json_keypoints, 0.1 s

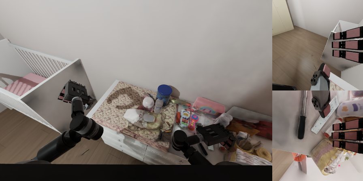R 400 -551 60, 68 -48 -55, -55 -83 5, 59, tips -29 91 161, -23 151 177, -29 173 153, -25 194 127. L 524 385 278, 40 -9 -91, -39 -92 -8, 61, tips -24 -98 158, -22 -160 172, -29 -182 148, -27 -201 120. Base. Camera 111 -2 862, 68 -1 -73, 0 -100 1
{"right": {"points": [318.2, -492.5, 125.6, 422.0, -517.6, 58.1, 378.6, -583.5, 62.1], "thumb": [-28.6, 90.8, 160.7], "index": [-22.7, 150.6, 176.8], "middle": [-29.0, 173.2, 153.1], "ring": [-25.5, 193.8, 126.8]}, "left": {"points": [476.6, 395.1, 387.2, 508.6, 347.5, 274.3, 540.2, 421.8, 281.0], "thumb": [-24.3, -97.8, 157.9], "index": [-21.6, -160.0, 171.9], "middle": [-28.6, -182.0, 147.8], "ring": [-26.7, -200.8, 119.9]}, "base": [0.0, 0.0, 0.000]}

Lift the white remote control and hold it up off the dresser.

{"right": {"points": [318.7, -493.8, 124.5, 421.9, -519.4, 56.6, 379.7, -584.7, 61.8], "thumb": [-29.2, 90.6, 160.7], "index": [-22.2, 151.1, 177.3], "middle": [-29.2, 172.9, 152.9], "ring": [-25.7, 193.5, 126.6]}, "left": {"points": [476.6, 395.2, 387.2, 508.6, 347.7, 274.3, 540.2, 421.7, 281.0], "thumb": [-24.8, -97.5, 158.3], "index": [-22.0, -159.7, 171.7], "middle": [-28.8, -182.0, 147.8], "ring": [-26.6, -201.1, 120.1]}}
